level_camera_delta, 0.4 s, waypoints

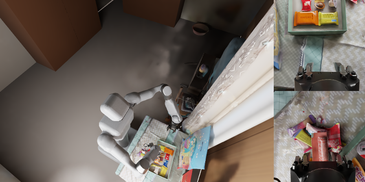R 128 1820 273, -19 98 -6, 94 20 28, 56. L 388 1728 528, -10 98 -17, -92 -2 40, 56. Camera 1858, 0 84 54, 100 0 0

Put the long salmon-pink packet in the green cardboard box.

R496522501500500500501 L500500500500500500501
